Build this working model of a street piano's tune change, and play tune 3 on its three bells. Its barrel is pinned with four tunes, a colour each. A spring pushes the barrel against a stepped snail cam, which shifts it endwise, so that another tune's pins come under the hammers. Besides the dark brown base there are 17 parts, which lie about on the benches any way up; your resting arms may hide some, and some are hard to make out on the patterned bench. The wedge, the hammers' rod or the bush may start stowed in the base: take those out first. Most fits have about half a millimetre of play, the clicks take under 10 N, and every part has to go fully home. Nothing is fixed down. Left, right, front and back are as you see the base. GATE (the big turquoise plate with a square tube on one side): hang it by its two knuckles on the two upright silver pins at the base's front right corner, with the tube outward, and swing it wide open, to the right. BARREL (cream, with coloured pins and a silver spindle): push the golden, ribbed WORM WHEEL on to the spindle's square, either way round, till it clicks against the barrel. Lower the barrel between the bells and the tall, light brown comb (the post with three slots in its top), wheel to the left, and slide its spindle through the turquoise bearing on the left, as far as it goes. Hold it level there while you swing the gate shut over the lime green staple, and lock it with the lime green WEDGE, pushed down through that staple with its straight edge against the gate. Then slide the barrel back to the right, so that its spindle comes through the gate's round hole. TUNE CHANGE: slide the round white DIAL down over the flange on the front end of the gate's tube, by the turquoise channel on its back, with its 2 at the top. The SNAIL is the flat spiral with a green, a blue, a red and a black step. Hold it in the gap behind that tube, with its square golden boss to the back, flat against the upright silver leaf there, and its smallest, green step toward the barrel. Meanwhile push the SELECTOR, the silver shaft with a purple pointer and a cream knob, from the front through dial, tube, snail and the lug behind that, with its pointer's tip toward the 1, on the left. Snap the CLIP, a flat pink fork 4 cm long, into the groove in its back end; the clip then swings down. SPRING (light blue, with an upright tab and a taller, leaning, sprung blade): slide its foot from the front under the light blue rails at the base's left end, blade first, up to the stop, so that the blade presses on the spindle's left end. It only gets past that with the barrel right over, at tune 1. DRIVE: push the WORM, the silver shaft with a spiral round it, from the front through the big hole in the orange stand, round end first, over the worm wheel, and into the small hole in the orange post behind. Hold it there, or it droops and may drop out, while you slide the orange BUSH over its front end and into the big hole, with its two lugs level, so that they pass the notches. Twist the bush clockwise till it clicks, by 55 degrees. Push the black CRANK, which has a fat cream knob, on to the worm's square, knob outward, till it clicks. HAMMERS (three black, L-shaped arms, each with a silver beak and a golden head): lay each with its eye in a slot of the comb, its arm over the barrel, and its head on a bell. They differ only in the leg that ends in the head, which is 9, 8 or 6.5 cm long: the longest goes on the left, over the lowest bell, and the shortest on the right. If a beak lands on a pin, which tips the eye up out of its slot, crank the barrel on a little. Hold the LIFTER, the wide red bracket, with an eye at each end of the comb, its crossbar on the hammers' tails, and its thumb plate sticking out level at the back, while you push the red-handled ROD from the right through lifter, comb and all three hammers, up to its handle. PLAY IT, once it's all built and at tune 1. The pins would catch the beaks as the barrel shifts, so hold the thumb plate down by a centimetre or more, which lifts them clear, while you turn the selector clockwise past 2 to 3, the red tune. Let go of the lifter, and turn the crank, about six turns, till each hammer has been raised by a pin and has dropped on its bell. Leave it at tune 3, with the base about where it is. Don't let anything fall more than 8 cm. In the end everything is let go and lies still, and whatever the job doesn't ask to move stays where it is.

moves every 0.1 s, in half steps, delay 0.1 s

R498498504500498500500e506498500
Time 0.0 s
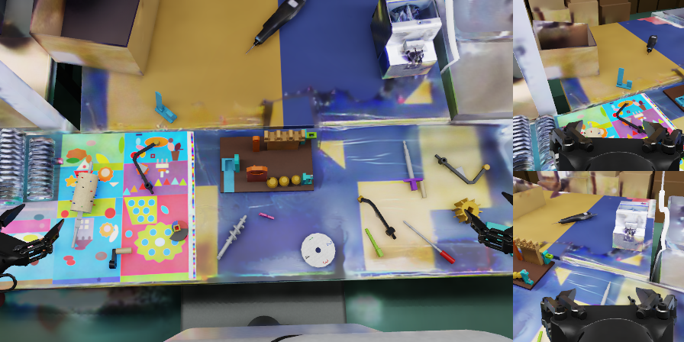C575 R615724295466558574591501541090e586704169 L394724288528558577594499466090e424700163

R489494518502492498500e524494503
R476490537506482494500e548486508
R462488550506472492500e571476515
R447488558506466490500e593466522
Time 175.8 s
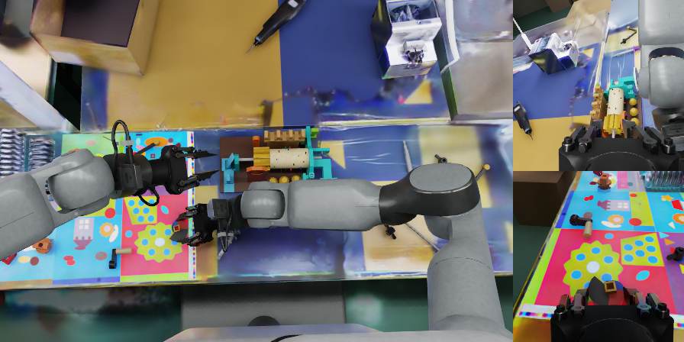C575 R448785285431571489485500599051e582685284 L482718311569565533509537408031e371624240

L569434471544546506500e504488508
L564440467544544506500e504488506
L558446463540540506500e504488506
L550452462534536506500e504490506
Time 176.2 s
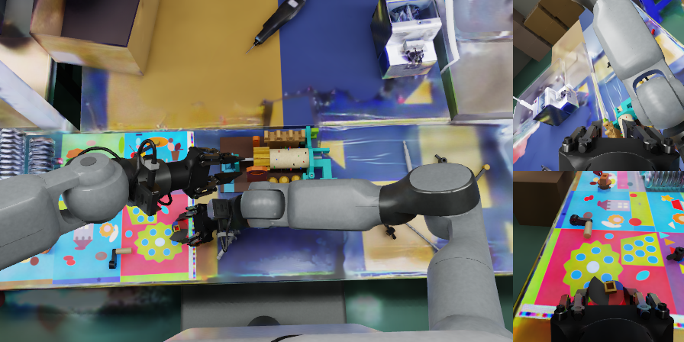C575 R448785285431571489485500599051e582685284 L495706305575559529478564427031e372622242

L544458466530532503500e504492504
L535466470528528503500e502492504
L527474473522522503500e502494502
L519482479516516503500e502496502
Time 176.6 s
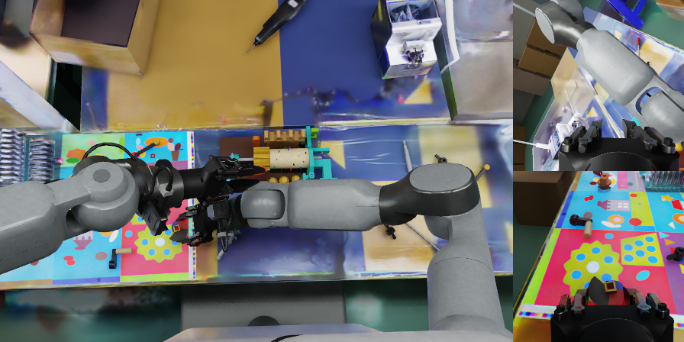C575 R448785285431571489485500599051e582685284 L503699298579556524462577449031e373620243

L511488488510510502500e502498502
L506494496e500498502
hold
hold
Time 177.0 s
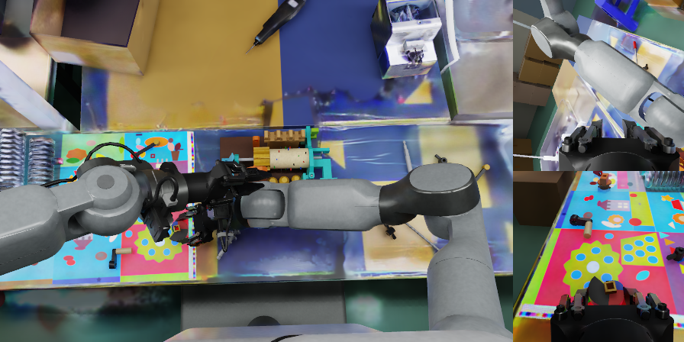C575 R448785285431571489485500599051e582685284 L505697296580555523458579455031e373620243

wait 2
R500480500 L500530500
R500462500 L500560500
R496468504 L496548498
R496484506 L496518500
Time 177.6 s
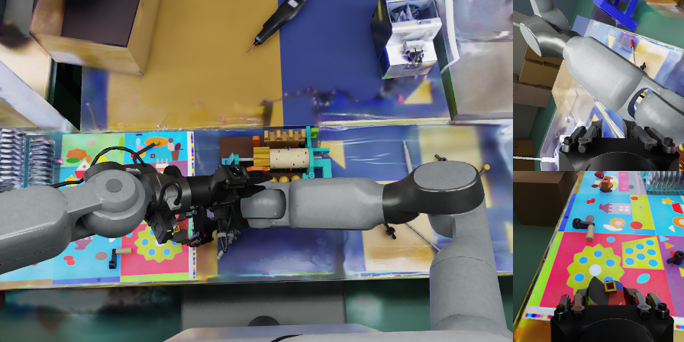C575 R449781285431572489485500599051e583684284 L505703296580555523458579456031e374621246

R500496504
R500496502
R498496502
R498498502
R498498502
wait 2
R520478505
R542458508
R534468510
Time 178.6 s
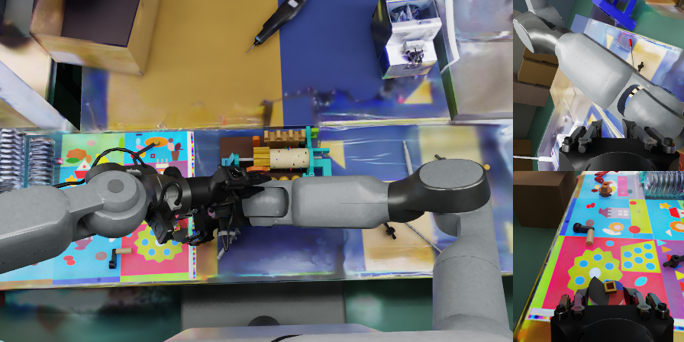C575 R451777285431571489485500599051e585682285 L505704296580555523458579456031e374621247

R516490507
hold
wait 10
R530498499
R560496501
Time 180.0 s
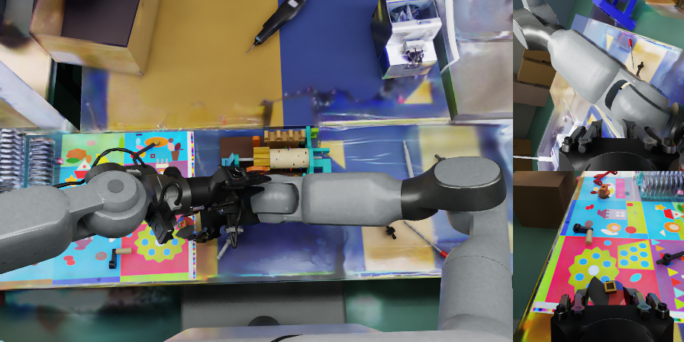C575 R454774286431571489485500599051e591679285 L505704296580555523458579456031e374621247

R570500505
R570498509498502500490
R572494507498504500490
R574496509
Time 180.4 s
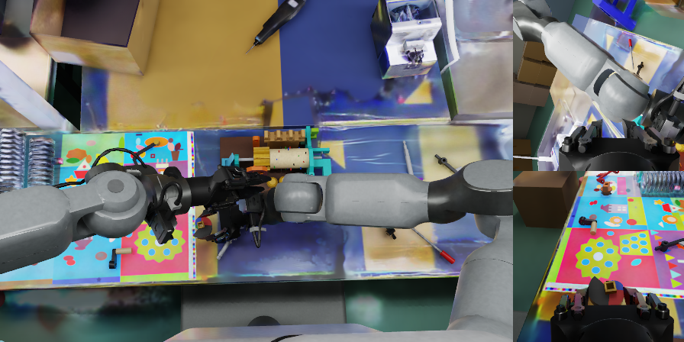C575 R467773286430571489485501599051e601675282 L505704296580555523458579456031e374621247

R572492507496506500490
R574490511494510502490
R573490513494512502490
R573486513490516502490e555466469
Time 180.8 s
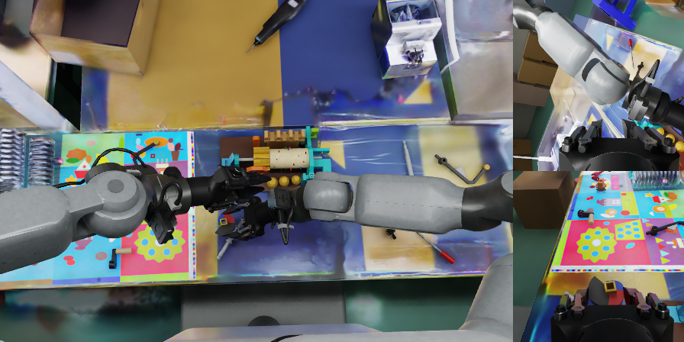C575 R480771287429570490490504599051e612670276 L505704296580555523458579456031e374621247

R573482515486520503490e556464465
R561486517488516501490
R547490514488516501490 L494530498
R536484512488518503490 L488560495
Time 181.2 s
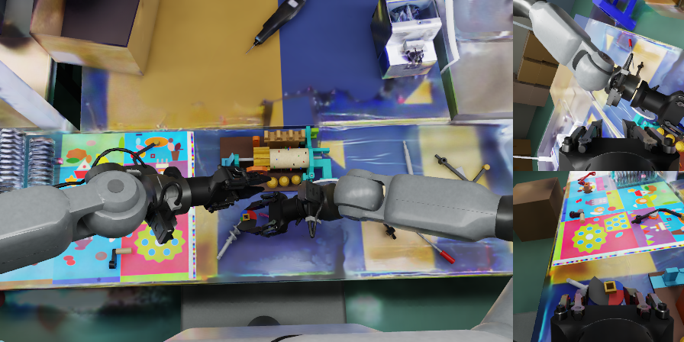C575 R493767290426567492502514599051e622665270 L505705296580555523458579456031e374622247

R536484512488520503490 L484576491
R522492507492512502490 L490544496
R518492507492512502490 L490544496
R520488509488516503490 L490558498500500498500
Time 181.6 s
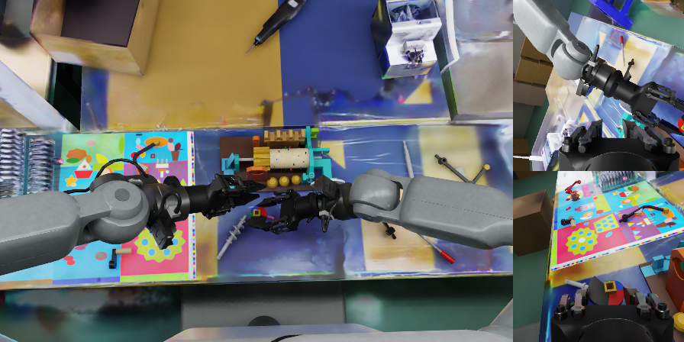C575 R498764292424565495512521597051e627662265 L503716295580555523458579456031e375625250

R528488511488520503490 L484576493
R518494507494512502490 L488548495
R516492505490512504490 L496546498
R520484509486520505490 L502560500
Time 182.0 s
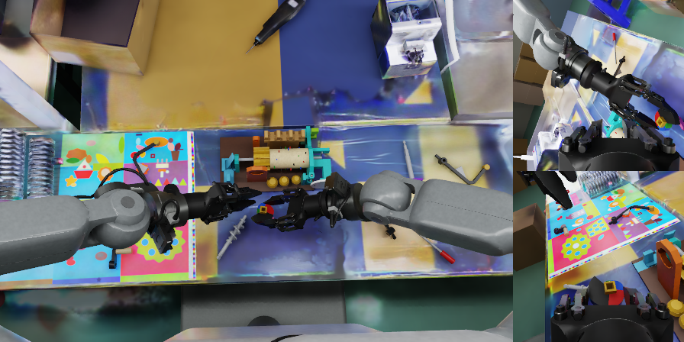C575 R502762293422563498522529593051e630661261 L501727295581555523459579455031e377629254

R522488511488518503490 L500560498
R522486509486520503490 L512554503
R522484511482524505490 L524552507
R518490507488516503490 L520534507
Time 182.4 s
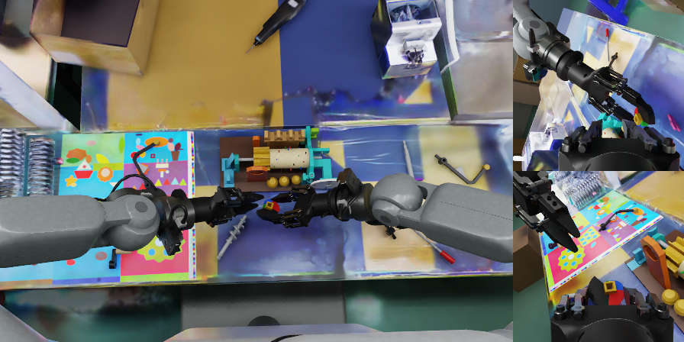C575 R505758295420560503534540585051e633659257 L503739295580555523459579455031e381634261

R522490509488518503490 L506512504
R523482513482526505490
R527482513482526503490
R524486509486520503490
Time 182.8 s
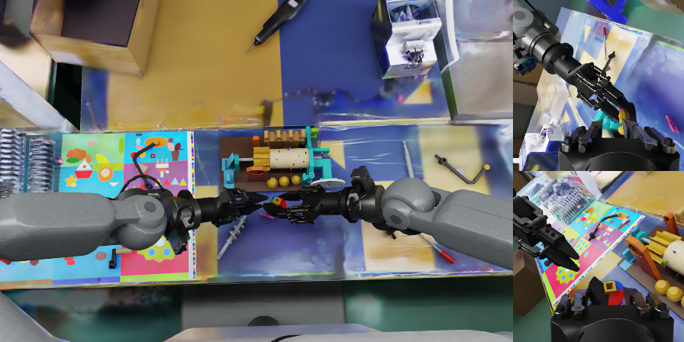C575 R509755297419558509545551574051e636657252 L505742295580555523458579455031e384637265

R518488507488516503490 Le506492508
R512496505492510502490 Le506492508
R508496504494508502490
R508494504494510502490
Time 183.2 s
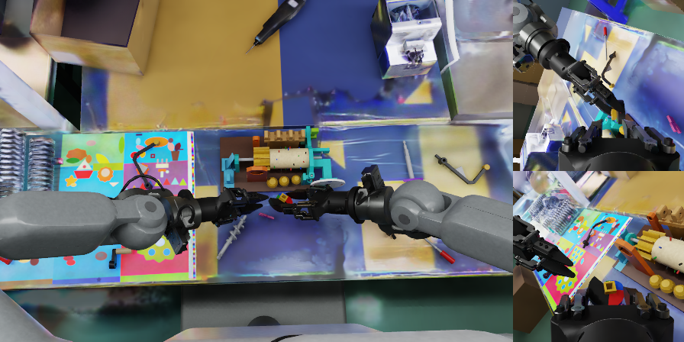C575 R512753299419557513550557565051e638655249 L505742295581555523459579455031e384636266

R510494502494508500490
R510496502494508502490
R508496504494508502490
R508496504494508502490
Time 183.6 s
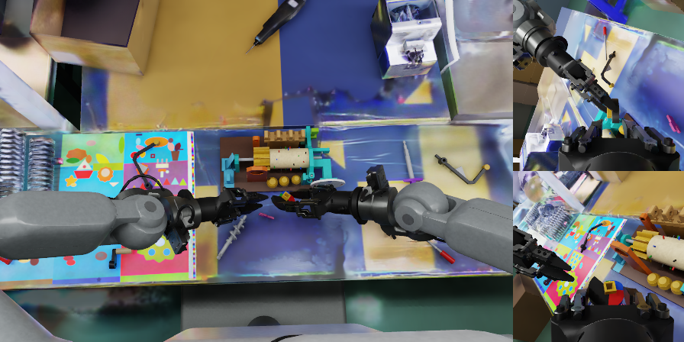C575 R514751300419556515553561559051e639654247 L505742296580555523458579455031e384636266

R508496502496506502490
R506500502
hold
hold
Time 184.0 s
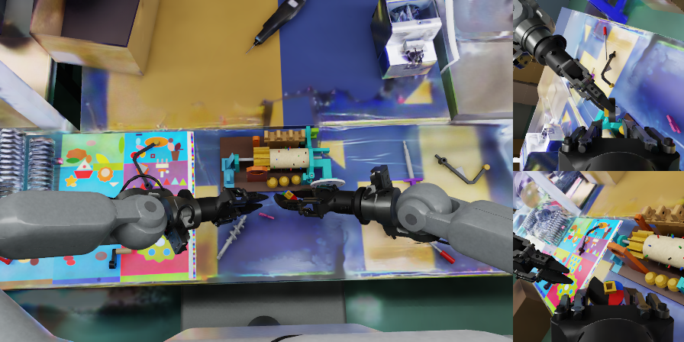C575 R515751300419556517555563555051e640654246 L505742296580555523459579455031e384636266

hold
L508506502496506498500
L516512507492510496500
L515516515494510496500
L515518513494510494500
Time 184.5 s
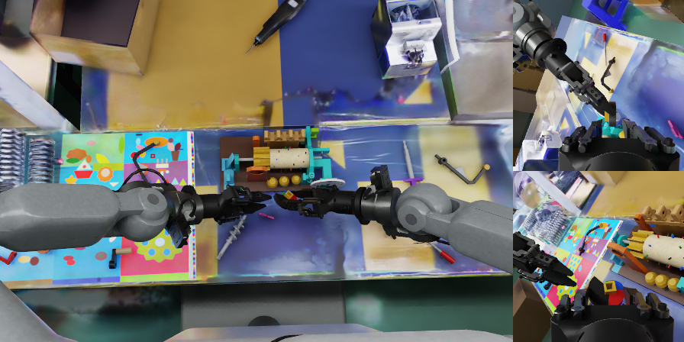C575 R515751300419556517555563555051e640654246 L507743296583554517458579455031e387636269

L516518511496508496500
L514518511
L514512505498502498500e523502523
L510508502e521496521
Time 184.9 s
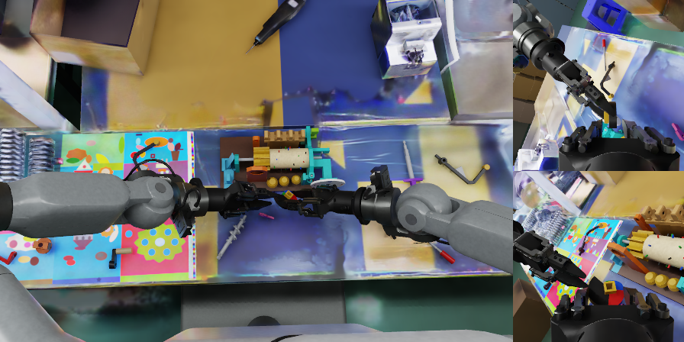C575 R515751300419556517555563555051e640654246 L511746297585552511458579455031e391638273

L504508502
L506506502
L506508502
L508508502
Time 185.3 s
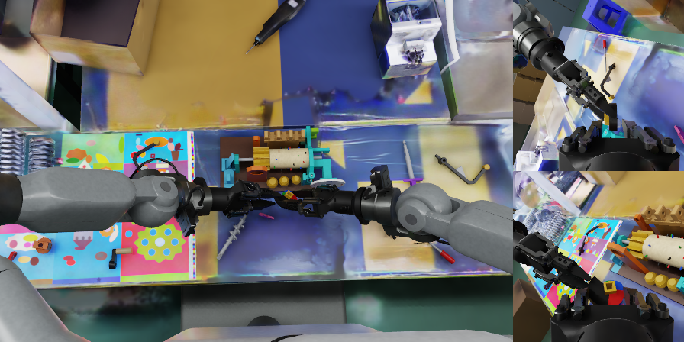C575 R515751300419556517555563555051e640654246 L512747298585552511458579455031e394638276

L508506502
L506504502e515494515
L504502500500500500469e513492513
L498504502500502502469
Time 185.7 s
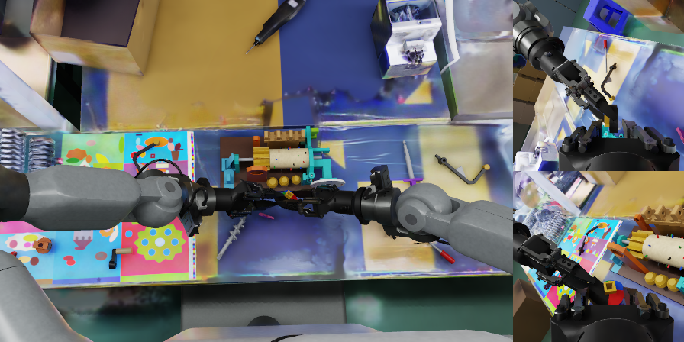C575 R515751300419556517555563555051e640654246 L514748298585551511458579455025e396639278

L498502502500500500481
L500500502500500500489
L500500502500500500489
L500500502500500500489
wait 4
R500500498500500498514
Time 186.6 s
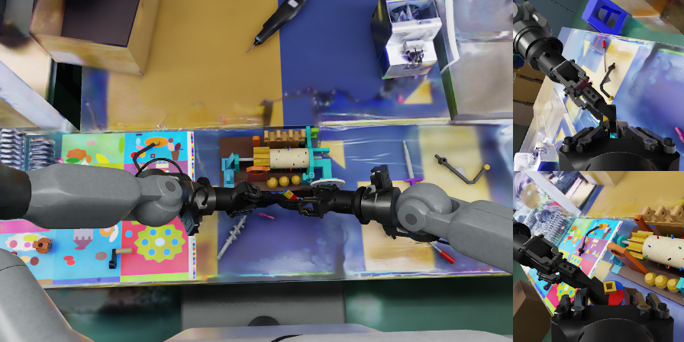C575 R515751300419556517555563555051e640654246 L514748298585552510458579455012e396638279

R500500498500500498512
R500500498500500500510
hold
hold
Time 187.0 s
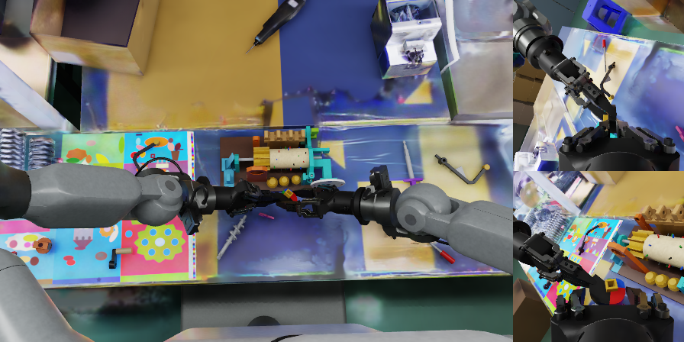C575 R514751300419556517555563555062e640654246 L514748298585552510458579455012e396638279

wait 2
R520486497
R538474494
R546468494
R548466496
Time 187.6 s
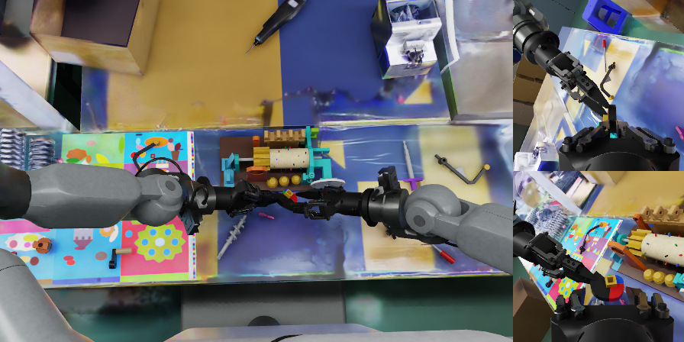C575 R519748298419556516555563555062e642651243 L514748298585552510458579455012e396638279

R547480526506498496500
R545494556510494494500 Le508492508
R543498570512494493500 Le510490508
R526498549508496494500
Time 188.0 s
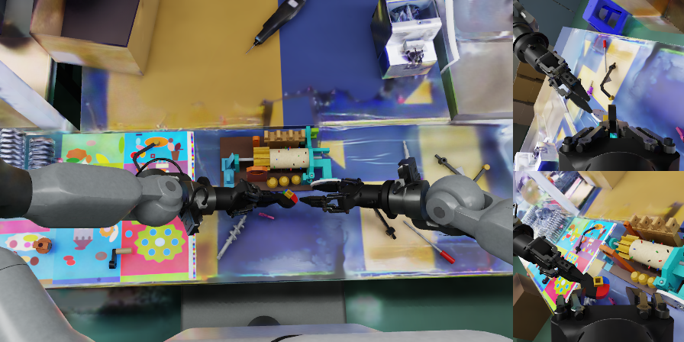C575 R528745303420558516555559559062e643647239 L514748298585551510458579455012e397638279

R524498545508494496500 L508500510492494502490
R534500554510490494500 L517500521484488505490
R545500568512492493500 L527496525482486505490
R526496547510496494500 L517494521490492502490
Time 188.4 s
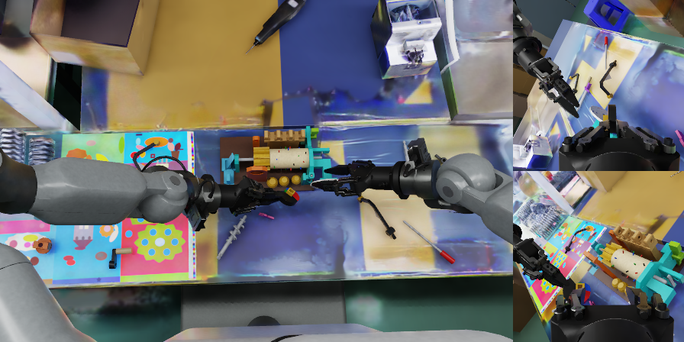C575 R536746313422561515554553565062e643647241 L516748300583555511459573445012e399637281

R530498541510494494500 L515496521490492502490
R542500544512488493500 L519500527484486505490
R555502559514490491500 L527496529484486505490e531488523
R534498542510494494500 L517496521492492504490
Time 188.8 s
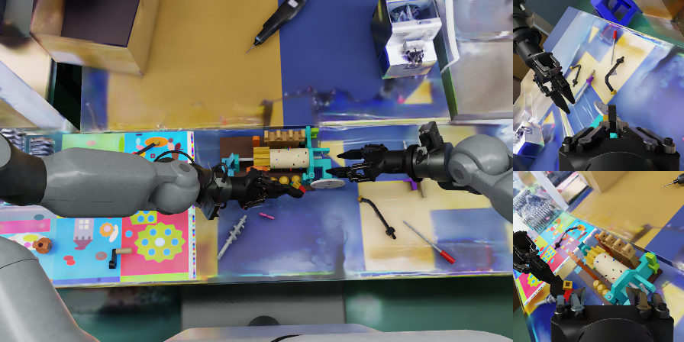C575 R544747321424564515552545573062e642647243 L520748304581558511462565434012e402637283

R539500526512492495500 L515498523492492504490
R555500519516486491500 L519500527484486505490
R573504521517488487500 L527496531482484505490
R574504505517490489500 L527496531482486505490
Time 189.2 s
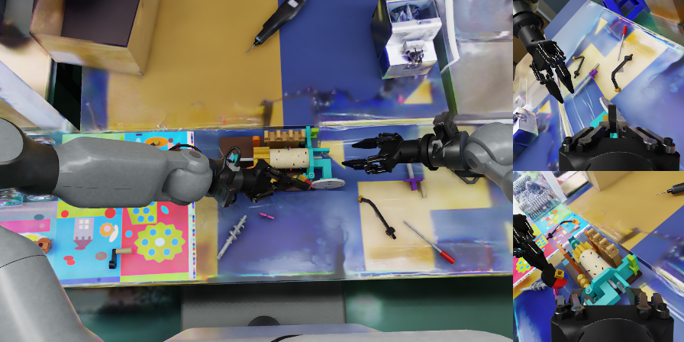C575 R554748326427567515548534581062e642646243 L523748308578562512466556424012e407636286

R573504485517488489500 L525498531484486505490
R575506475517488489500e514474465 L525498533484484505490
R549502488510494492500 L515498521490490504490
R545502480508494492500 L515500521490492504490
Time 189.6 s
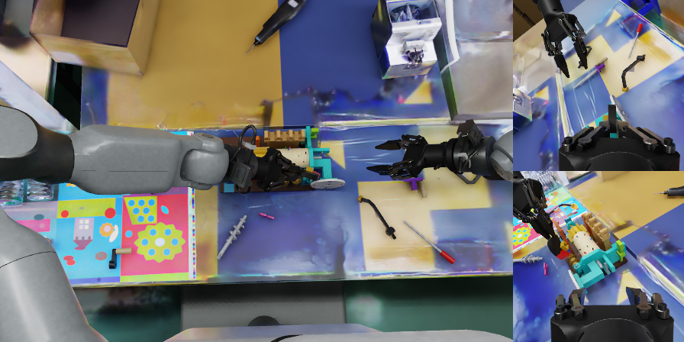C575 R567749324431570517543521588062e644643237 L528747313574566511473545415012e411636289

R550500468512490493500 L519502523484488505490
R564504459512490491500 L527498531484486505490
R543502472508494494500 L515500523490490504490
R542502468508494494500 L515500523490490504490
